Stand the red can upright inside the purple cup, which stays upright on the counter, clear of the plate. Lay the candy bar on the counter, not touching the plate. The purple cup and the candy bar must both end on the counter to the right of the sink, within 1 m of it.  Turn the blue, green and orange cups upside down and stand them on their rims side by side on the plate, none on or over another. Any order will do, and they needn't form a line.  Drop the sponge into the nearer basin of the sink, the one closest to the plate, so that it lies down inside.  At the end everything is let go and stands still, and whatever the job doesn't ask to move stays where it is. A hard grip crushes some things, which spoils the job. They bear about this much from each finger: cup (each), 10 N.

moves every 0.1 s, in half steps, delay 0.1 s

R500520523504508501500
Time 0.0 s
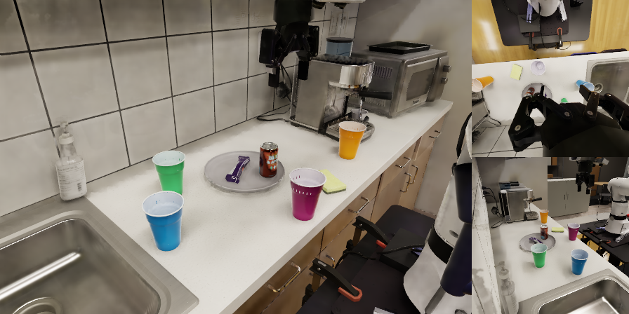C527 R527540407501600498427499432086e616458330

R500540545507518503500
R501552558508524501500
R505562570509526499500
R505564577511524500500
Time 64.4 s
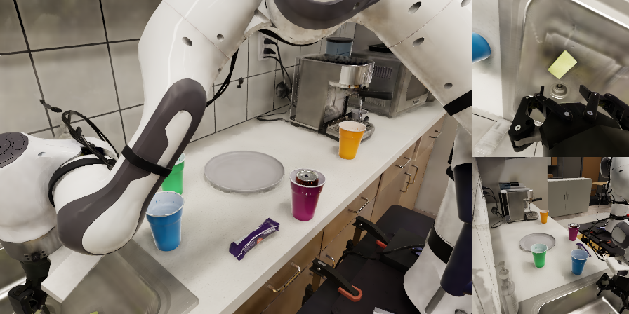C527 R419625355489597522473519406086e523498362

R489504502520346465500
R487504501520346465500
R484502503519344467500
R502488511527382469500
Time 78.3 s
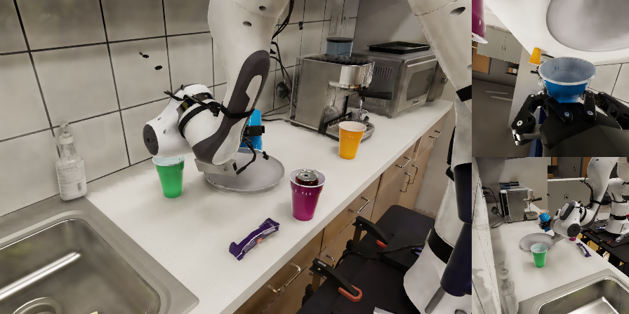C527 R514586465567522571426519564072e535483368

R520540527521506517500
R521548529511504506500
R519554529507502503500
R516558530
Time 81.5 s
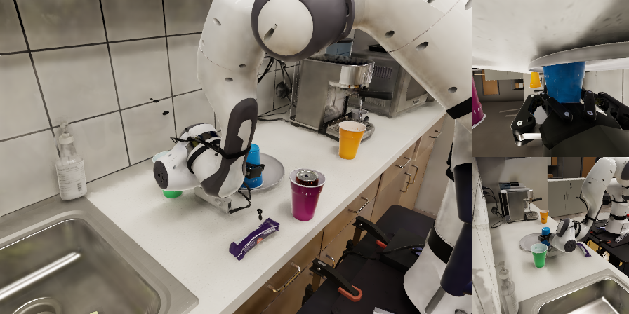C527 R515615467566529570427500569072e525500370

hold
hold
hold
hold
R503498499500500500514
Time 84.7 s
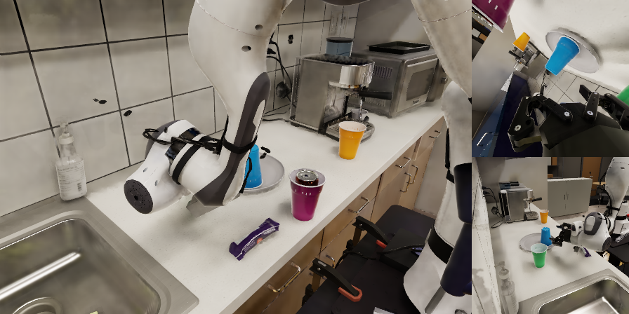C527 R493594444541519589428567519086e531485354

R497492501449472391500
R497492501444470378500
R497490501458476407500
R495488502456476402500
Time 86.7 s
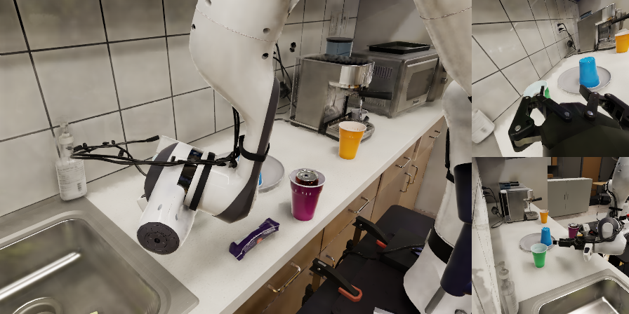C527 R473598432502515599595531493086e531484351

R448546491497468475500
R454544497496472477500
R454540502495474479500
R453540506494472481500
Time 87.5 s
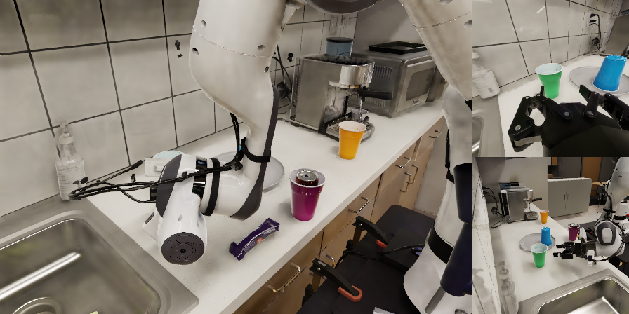C527 R463607431481519596598507518086e528488352

R470530512493486491500
R470530512493486491500
R469528514495486492500
R472526513495486492500
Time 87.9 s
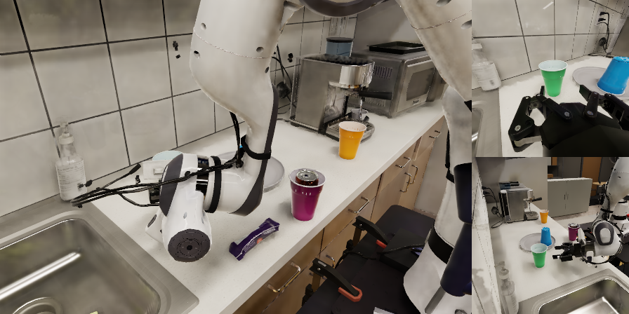C527 R461609432477522595597502524086e528488353

R475524510495490496500
R478520507496492499500
R480518503496494500500
R480516503496496500500
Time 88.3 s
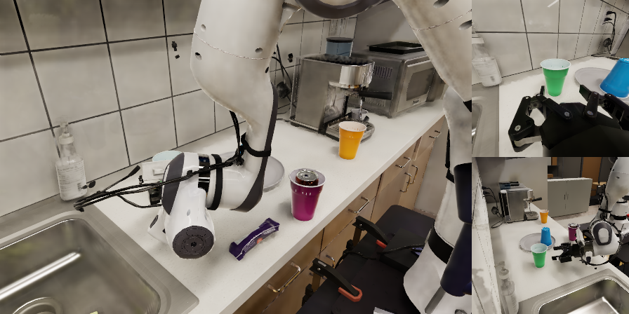C527 R460610433474523594596499527086e528489354

R481516504
R481516504
R485514505
R490510505
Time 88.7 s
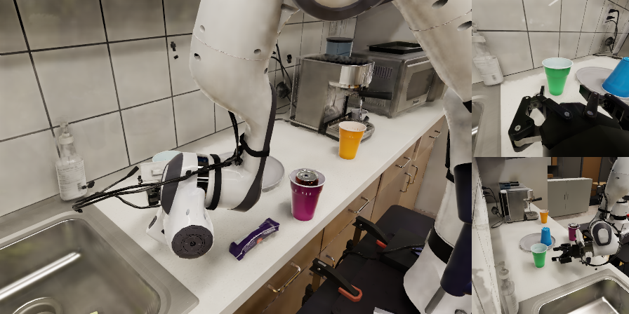C527 R459611433473524593596499528086e527489354

R495506502
hold
hold
hold
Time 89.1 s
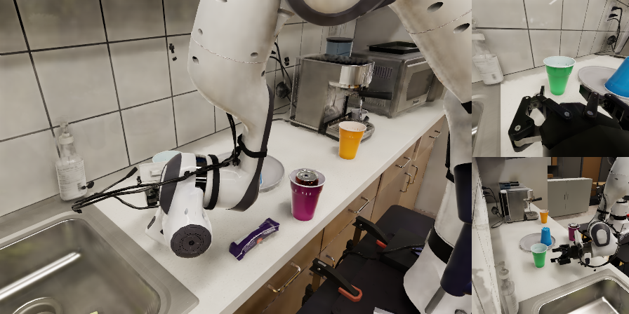C527 R458612434472525593596499529086e527490355

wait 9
R496516522
R489532545
R485538552
R480536563
R476530568
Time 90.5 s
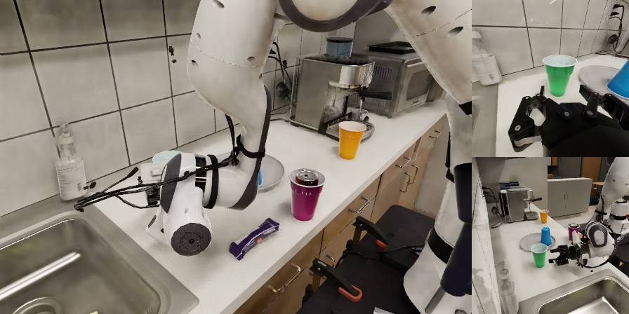C527 R457614437472525593596500529086e526492357

R475522565
R475516561
R476514553
R478514545
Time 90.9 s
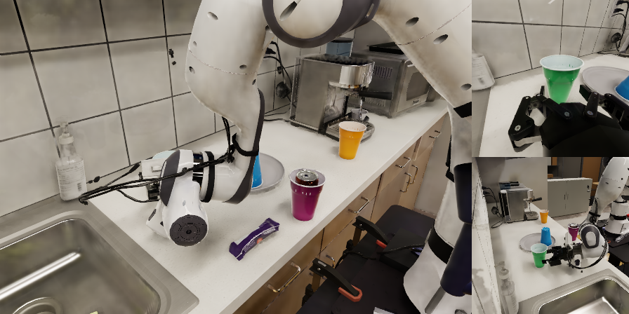C527 R455616446473525593596500528086e524496360

R482514536
R485512528
R488512521
R489510517
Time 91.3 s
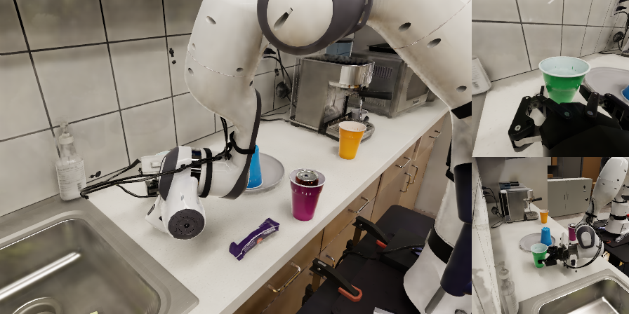C527 R453617450473525593596501528086e523498362

R491510514501498498486
R491510512501498498486
R492510510501498498489
R494510511
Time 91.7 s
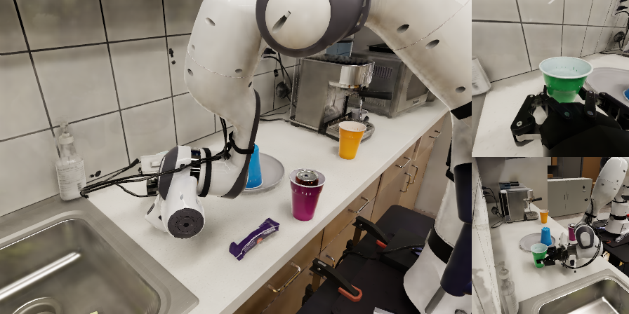C527 R453617451473525593596501528073e523499363

R495510509
R495508509
R496506505
R497502501
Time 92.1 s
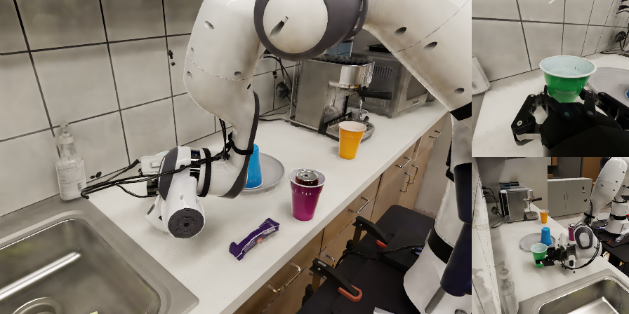C527 R452618452472525593596501529072e523500363

hold
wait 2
R501472498
R501448498
R501414498
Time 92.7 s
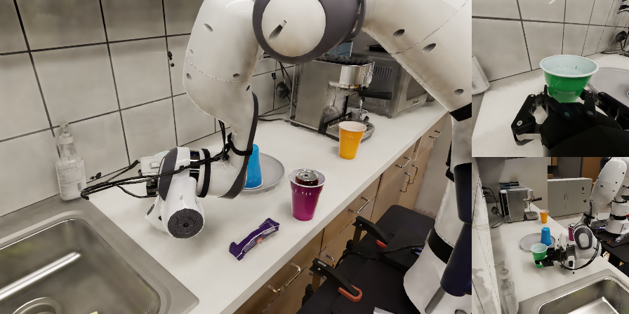C527 R452618453472524593596501529072e523500363

R504386495
R511374489
R520374486
R526410482
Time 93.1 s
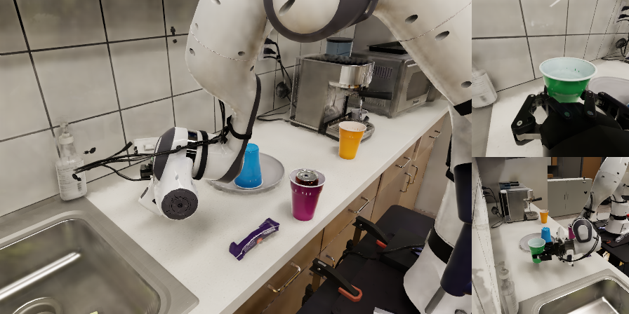C527 R448604454471523593595501530072e526493362

R531446482
R531476482498504495500
R527492485498504495500
R525494486
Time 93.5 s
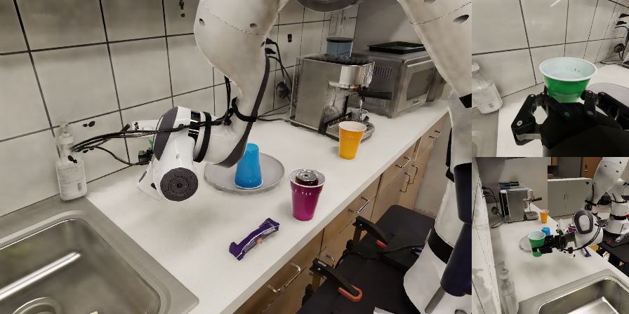C527 R449596454471524593595501530072e531486361

R519492490
R513488494
R507488498
R504492501
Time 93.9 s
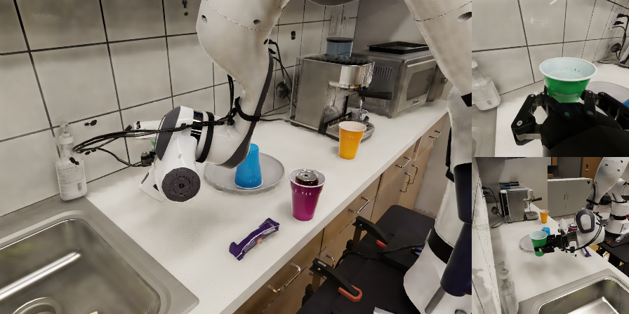C527 R451596452472525593596500529072e532485361

R501496503
hold
hold
hold
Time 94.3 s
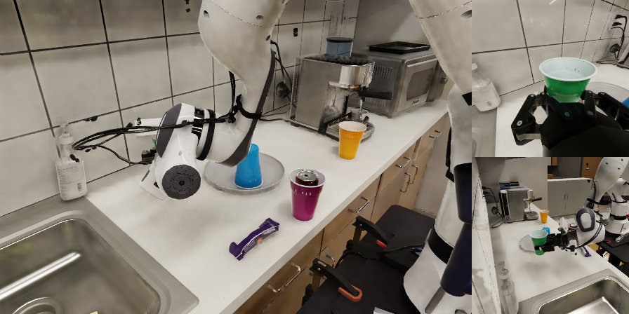C527 R452595452473525593596500528072e532484360

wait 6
R517488517504514500500
R539476532506530500500
R554474544504542501500
R554478548501546503500
R555482553501548503500
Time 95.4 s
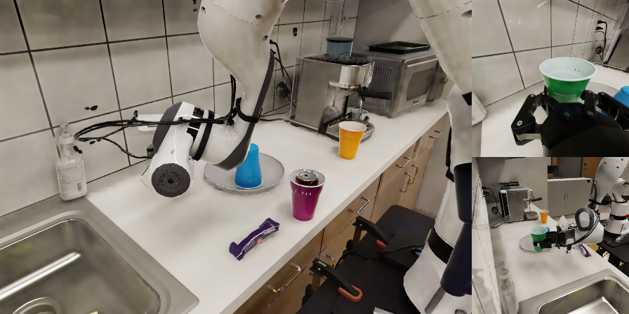C527 R459592456488523597599500513072e532484361

R553488557501548503500
R554494561502548501500
R553500563502548501500
R551502562502550501500
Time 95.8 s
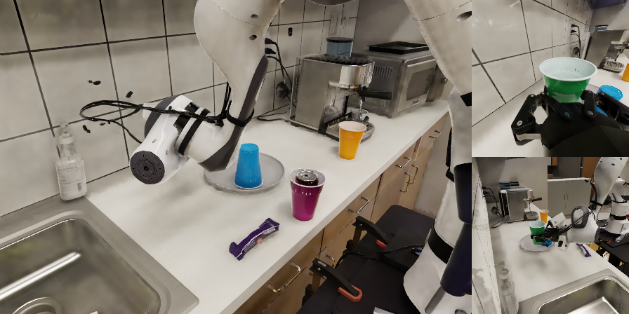C527 R470589463513522597599501486072e531485362

R549502563504550501500
R545500562504550501500
R545500562504550501500
R545502562502550501500
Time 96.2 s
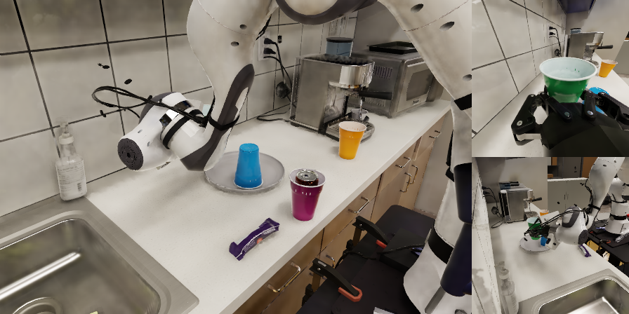C527 R481587471538521590592501461072e529491366

R544502564501550503500
R544502564500550500500
R544500564498550499500
R544500564498552499500
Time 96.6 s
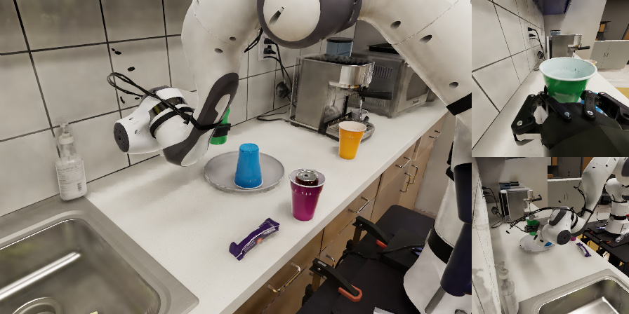C527 R490586478561521577578501438072e526498372

R544500564498552499500
R524506550532546529500
R506510534569538556500
R492512521599534576500
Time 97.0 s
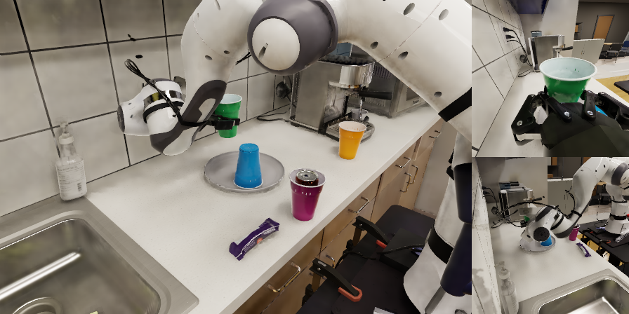C527 R499584485577521560560509420072e525507379

R486508508615534585500
R487502506623534587500
R487498506625534588500
R490500509627532589500
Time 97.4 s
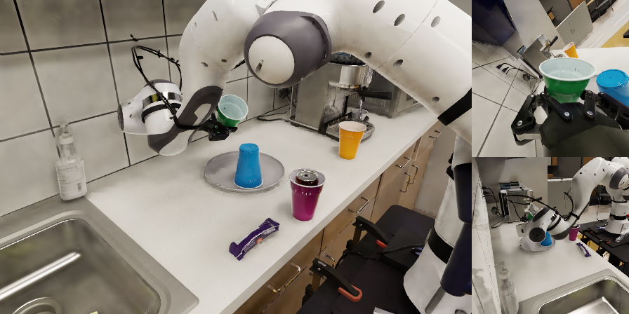C527 R499585486579522558530569433072e524511379

R489502511626532591500
R491504514626530591500
R490504515626530591500
R490504515626528591500
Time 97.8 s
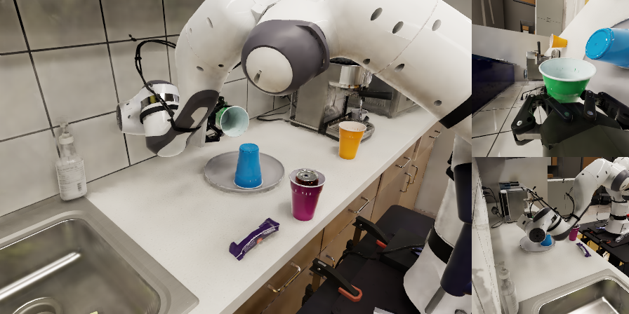C527 R498585485580521557483598487072e522512377

R490506515626528591500
R490506515626528591500
R492506514626530591500
R494506515624530590500
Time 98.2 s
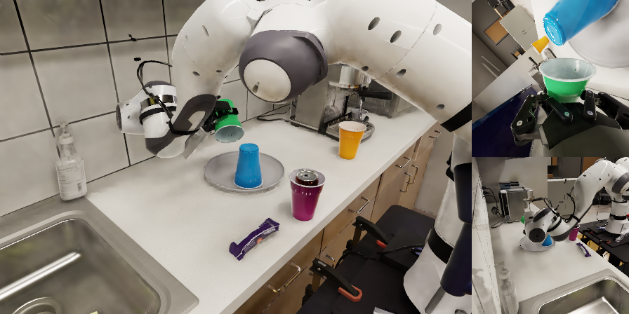C527 R498585485579521557447569549072e521513374

R492506514624528590500
R501518520590518562500
R508532524555510536500
R517546528528502517500
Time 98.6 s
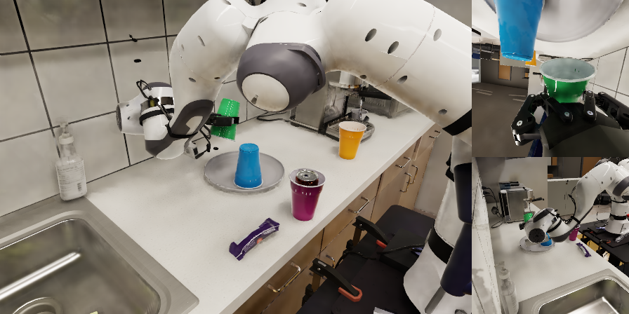C527 R498585486579521557440511579072e520515373

R520556531515500510500
R520564531508498507500
R518566531506498507500
R516572530505498504500e498548516
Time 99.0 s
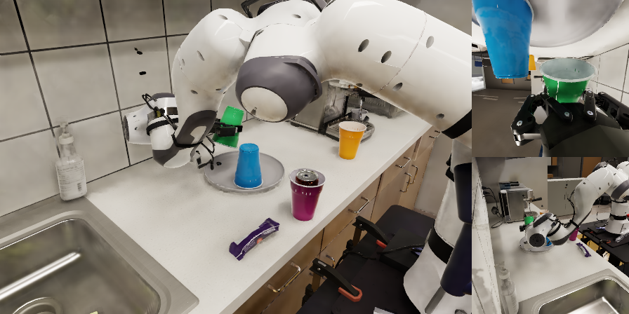C527 R501592488579520557441503581072e519519373

R513576527505498504500
R509574527505498504500
R505572527505498504500
R498558527505498504500
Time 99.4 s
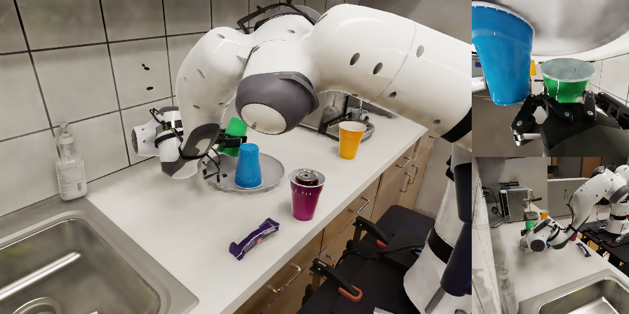C527 R505602489580520557441503581072e519524375

R495544526504498506500
R491536522504498506500
R490530520504498506500
R484528515501498509500
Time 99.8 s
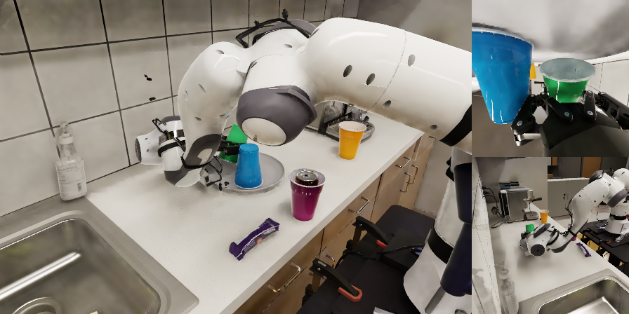C527 R505608490580519557441503581072e519529376

R479526509499498513500
R474526505497498514500
R474526501497498514500
R480522503498498512500
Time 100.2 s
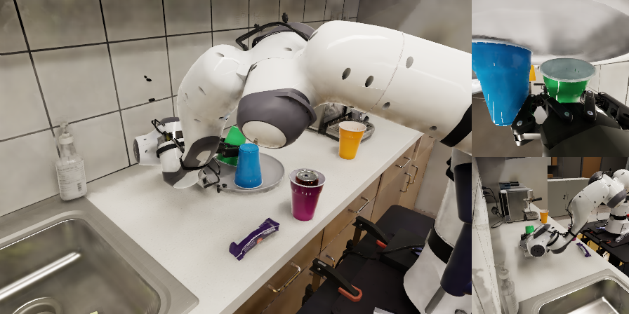C527 R503610490579522557441502581072e519530376

R481522504498500512500
R484522503496500511500
R483522504496500511500
R483524504496500509500
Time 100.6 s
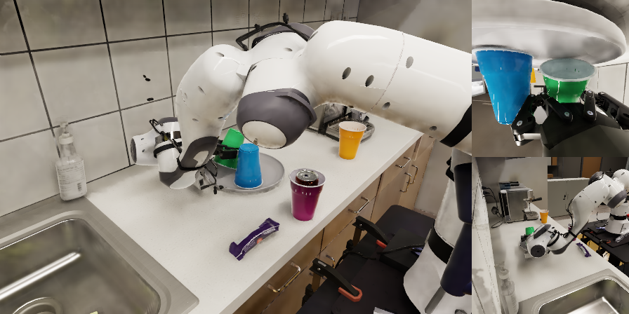C527 R501611488578524557441502580072e518530376

R484526503496500509500
R486526503496500509500
R491522507497500507500
R495520509499500508500
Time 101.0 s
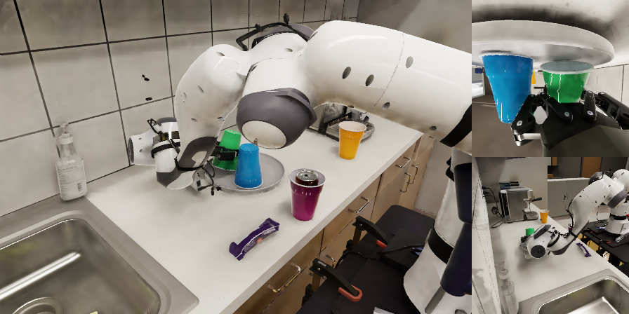C527 R500612487578526557440502580072e518530376

R496518511500500506500
R496518511500500506500
R496518511500500506500
R496516511
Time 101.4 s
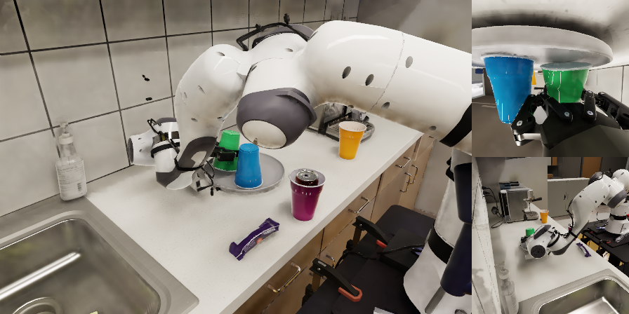C527 R500613487578528557441502580072e519530376

R496510509
R497504507
R497500503
R496498500
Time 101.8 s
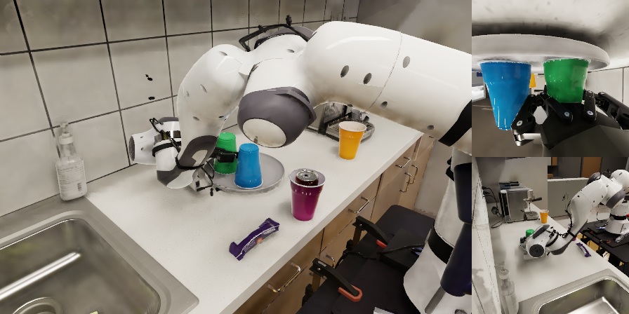C527 R499615489577530556441500581072e519531378

R498498499
R500496500
R500496500
R500496500
R500496500
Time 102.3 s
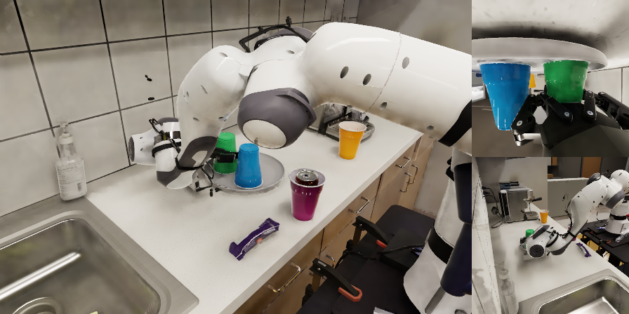C527 R499615489577530557441500580072e519532378

hold
hold
hold
R501498498500500500514
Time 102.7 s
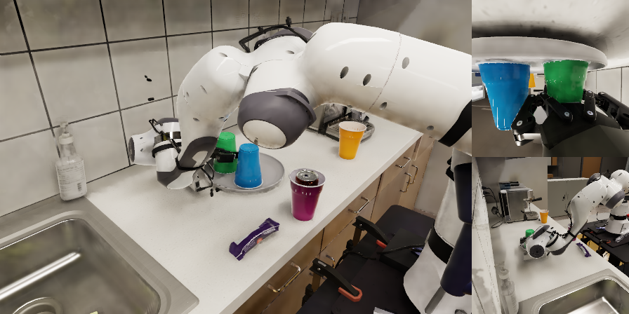C527 R499615489577529557440500580072e519532378

R501498498500500500514
R501498498500500500511
hold
hold
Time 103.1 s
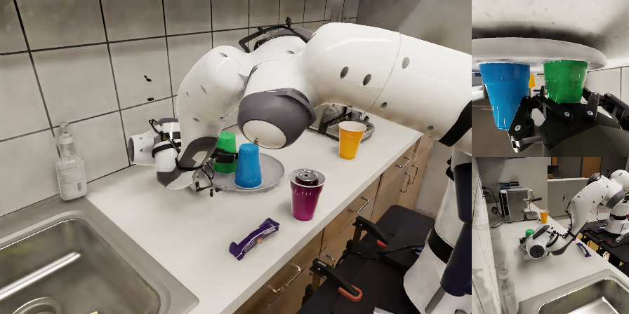C527 R499615489577529557440500580086e519532378

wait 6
R486486486
R468474473
R446446456
R431422446
R445414458486504510500
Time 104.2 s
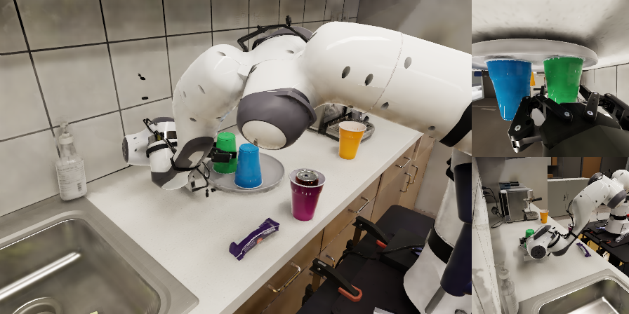C527 R494612485576528558440499580086e519530376

R465414474471506521500
R493428489460508532500
R511442493453508540500
R520460493452506548500
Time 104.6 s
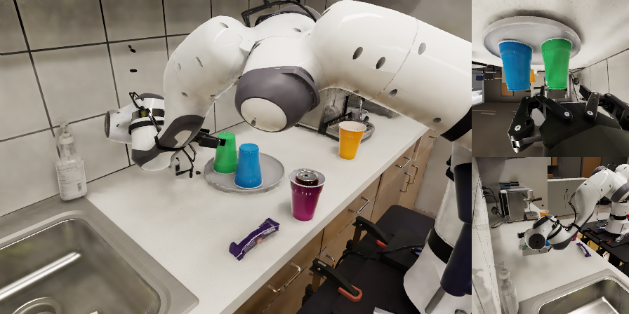C527 R487599483574538555441499580086e519521374

R522472487455502551500
R524480481460500553500
R526484476464500555500
R530486473470500557500
